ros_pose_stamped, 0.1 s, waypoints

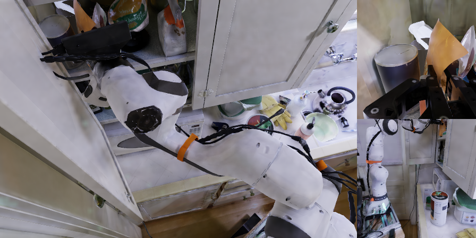R 767 160 796, 97 -14 -21, -16 -98 -12, 9. Camera 223 304 1314, 35 -29 -89, -64 -77 0
pose: {position: {x: 0.7673, y: 0.1604, z: 0.7956}, orientation: {x: 0.770, y: -0.102, z: 0.630, w: 0.005}}
gripper: {position: 0.0088}

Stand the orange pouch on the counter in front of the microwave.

pose: {position: {x: 0.7059, y: 0.1660, z: 0.7908}, orientation: {x: 0.771, y: -0.105, z: 0.628, w: 0.008}}
gripper: {position: 0.0004}
